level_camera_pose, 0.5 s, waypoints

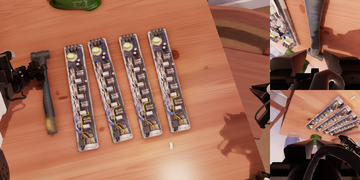R 293 862 287, -53 70 47, -67 -1 -74, 6. L -301 1076 424, 29 74 60, -87 47 -16, 41. Camera 1113, 0 95 32, 100 0 0
R573715322447570547433499426006 L425769356529574560413547484041

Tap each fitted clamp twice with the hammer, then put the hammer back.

R573716322447570547433500426007 L426770358529574561413547484042
